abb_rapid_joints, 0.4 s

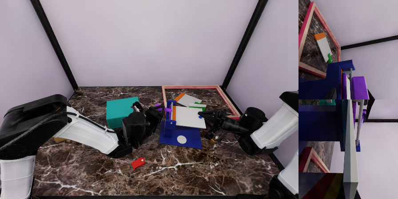R joints 10 105 17 86 -55 -91, 315 -231 144, 50 86 -1, 0 1 100, 5. L joints -63 119 59 59 -29 -79, 320 -48 169, 83 -56 -4, -8 -19 98, 34. Camera -89 1 581, 76 1 -65, 0 -100 -1
T_ROB_R: MoveAbsJ [9.5,104.6,17.2,86.5,-54.9,-91.1], vmax, fine, tool0;
T_ROB_R: g_MoveTo 4.9;
T_ROB_L: MoveAbsJ [-63.4,119.4,58.8,58.8,-28.8,-78.5], vmax, fine, tool0;
T_ROB_L: g_MoveTo 33.8;

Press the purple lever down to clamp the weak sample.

T_ROB_R: MoveAbsJ [9.5,104.6,17.2,86.4,-54.9,-91.2], vmax, fine, tool0;
T_ROB_R: g_MoveTo 0.0;
T_ROB_L: MoveAbsJ [-63.0,119.7,57.0,58.0,-28.9,-80.2], vmax, fine, tool0;
T_ROB_L: g_MoveTo 34.1;
